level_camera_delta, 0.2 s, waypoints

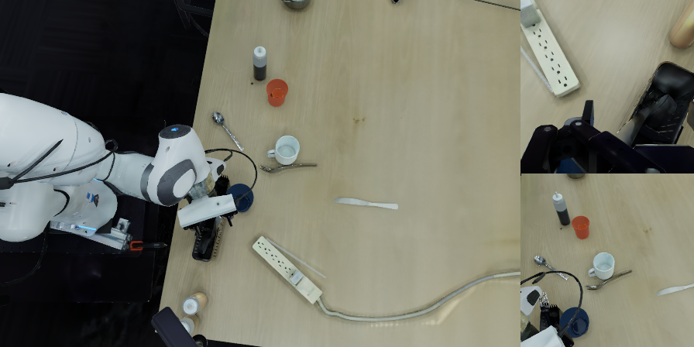R -126 991 87, 18 82 -55, -95 1 -30, 87. Camera 1166, 0 97 24, 100 0 0

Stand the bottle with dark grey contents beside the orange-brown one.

R514498531500499500501
